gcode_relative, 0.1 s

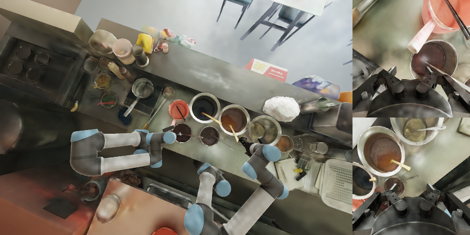R 332 -333 322, 1 -1 -100, -68 -74 0, 85. L 226 156 122, 3 -4 -100, 64 -76 5, 85. Camera 252 135 1257, 12 4 -99, 35 -94 0

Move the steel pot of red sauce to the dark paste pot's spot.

T2 G91 G1 X0.1 Y-0.1 Z-6.1 A0.0 B0.0 C0.0 S45.0
